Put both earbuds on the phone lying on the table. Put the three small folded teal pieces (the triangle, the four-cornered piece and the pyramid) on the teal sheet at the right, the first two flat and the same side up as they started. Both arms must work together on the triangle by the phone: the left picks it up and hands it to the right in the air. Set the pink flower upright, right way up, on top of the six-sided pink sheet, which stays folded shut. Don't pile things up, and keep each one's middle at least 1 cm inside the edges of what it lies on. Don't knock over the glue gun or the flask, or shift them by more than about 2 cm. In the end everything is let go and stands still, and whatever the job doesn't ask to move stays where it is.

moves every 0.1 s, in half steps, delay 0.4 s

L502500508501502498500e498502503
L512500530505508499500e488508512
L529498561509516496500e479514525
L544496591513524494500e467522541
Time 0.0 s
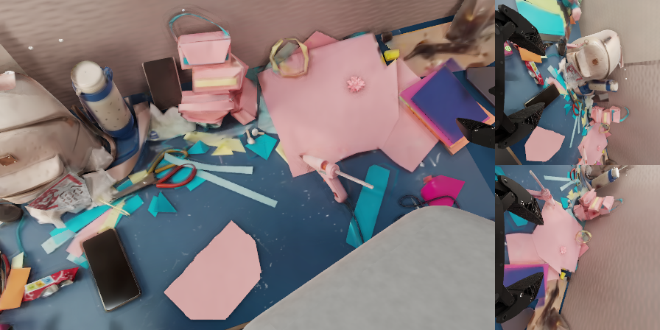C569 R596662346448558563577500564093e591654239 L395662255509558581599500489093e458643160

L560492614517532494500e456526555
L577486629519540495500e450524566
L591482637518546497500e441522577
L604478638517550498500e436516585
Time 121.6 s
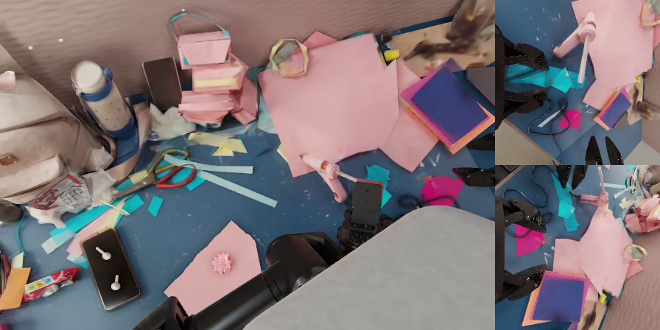C569 R606694331455582536562500578065e645605231 L561709306537575554593473474036e463652232

L501512503502496501500
L501522505501492503500
L504522500
L503518499
L500518500
L500518496e494496510
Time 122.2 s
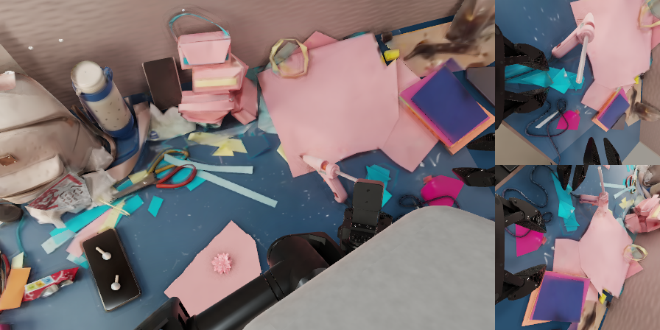C569 R606694331455582536562500578065e645605231 L561710307536575556593474476036e463652232

L502512497e495494513
L498506499
L498504499
L499502497502500501504
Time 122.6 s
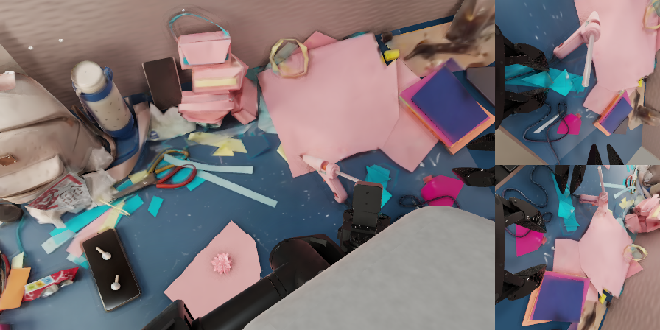C569 R606694331455582536562500578065e645605231 L562714307535575556594474477036e465652231

L501502498
L502502497500500500505
L501500498e495494513
L500494500e493494517
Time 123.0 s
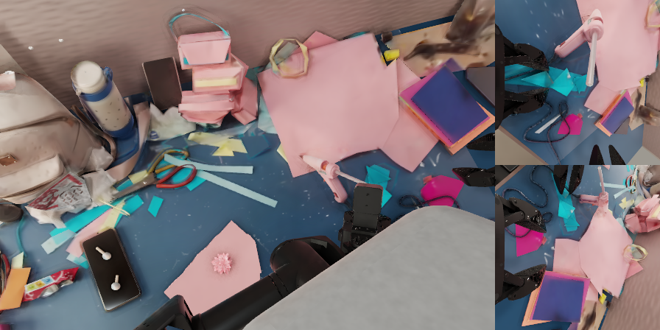C569 R606694331455582536562500578065e645605231 L562715307535575556594474477036e465651233

L498490503
L502480497
L502474492
L502474492
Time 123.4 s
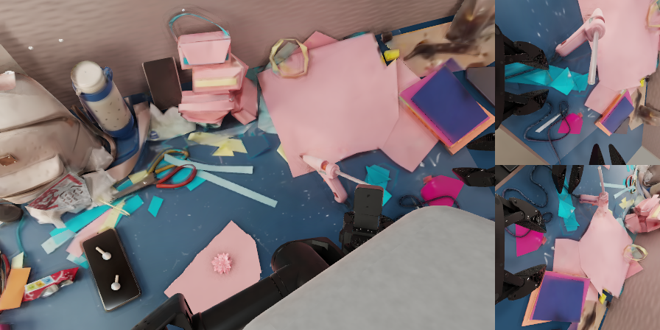C569 R606694331455582536562500578065e645605231 L563715306535575556594474477041e464651234

L496474495500498500514
L493472496500498500514
L493470496499500497510e480492514
L492470498e478490517
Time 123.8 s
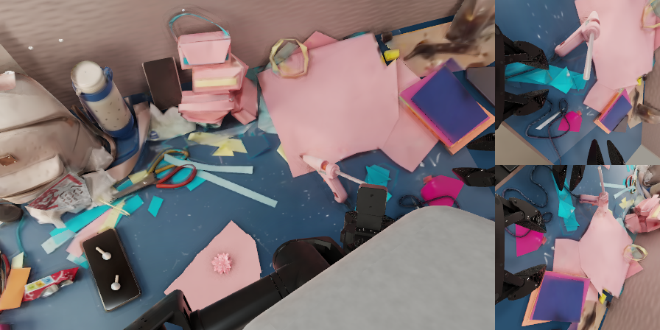C569 R606694331455582536562500578065e645605231 L562711305534575556594475477041e463651235

L493478500
L498490499
hold
hold
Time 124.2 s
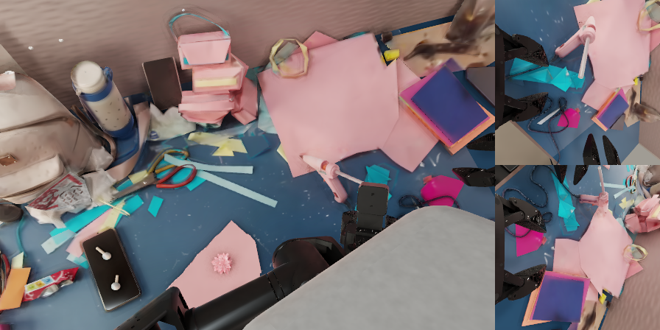C569 R606694331455582536562500578065e645605231 L561706304534575556594474477054e461650235

hold
hold
hold
hold
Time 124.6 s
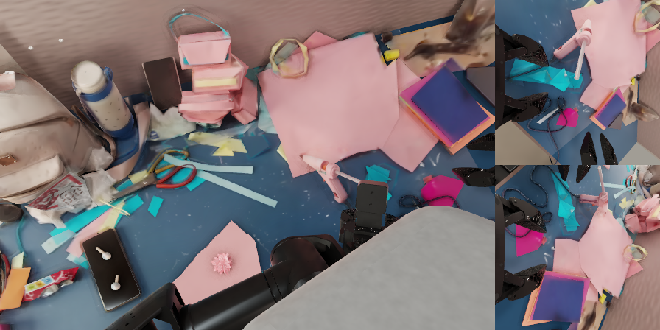C569 R606694331455582536562500578065e645605231 L560704305535575556594474477054e459650236

L491496499e492498505
L463488504500500504500e466490515
L424478507502500508500e430476524
L389464507501502510500e397458532
L359456496498502515500e374438533
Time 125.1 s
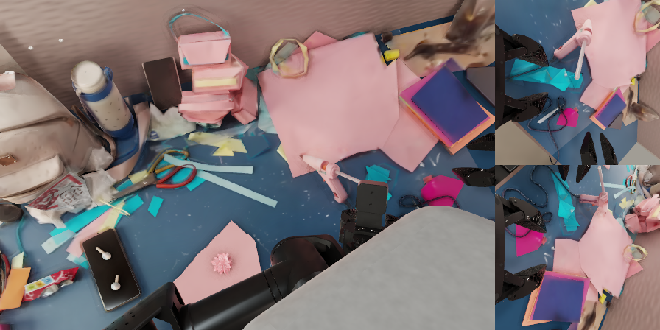C569 R606694331455582536562500578065e645605231 L560704304535575556594474477054e458649237

L338442488496500519500e363418528
L330434470493498519500e359402515
L330428453491496523500e367392498
L339428438490496522500e381390481
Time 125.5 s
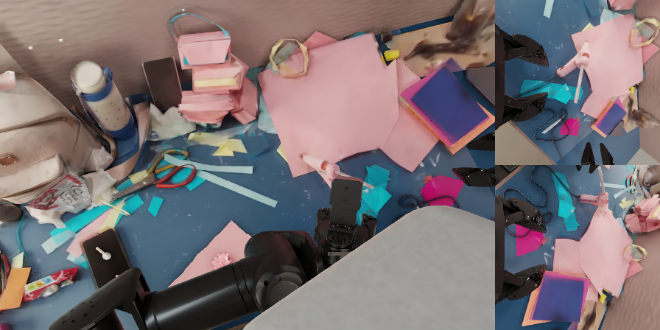C569 R606694331455582536562500578065e645605231 L543699304531578554595479477054e443643241

L360428430489496519500e398394468
L384436432488494516500e421410461
L417450444491494511500e445432463
L450470466496496507500e469460475
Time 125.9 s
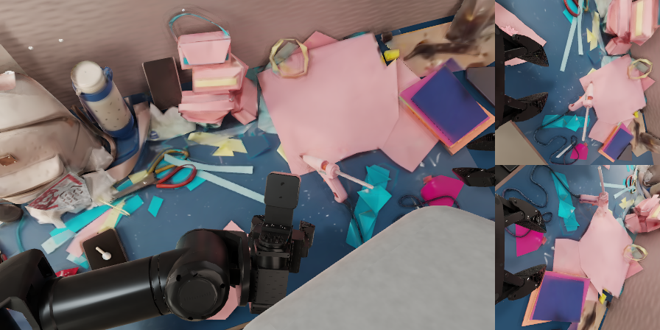C569 R606694331455582536562500578065e645605231 L509686295518586549598491481054e417624243

L481488484e487484490
L498498496
hold
hold
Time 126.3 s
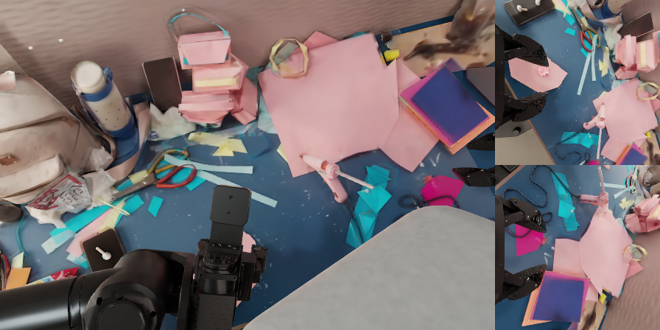C569 R606694331455582536562500578065e645605231 L488675282507590542599499485054e402608237

hold
hold
hold
hold
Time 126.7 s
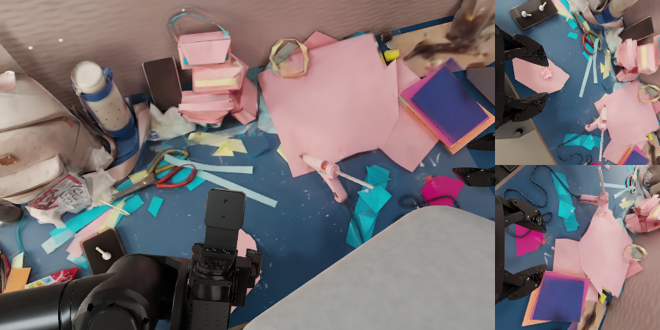C569 R606694331455582536562500578065e645605231 L487674281506591542599500485054e401607235

hold
hold
hold
hold
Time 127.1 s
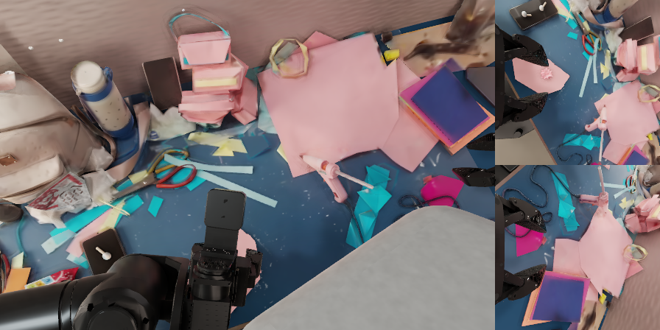C569 R606694331455582536562500578065e645605231 L487674281506591542599500485054e401607236

hold
hold
hold
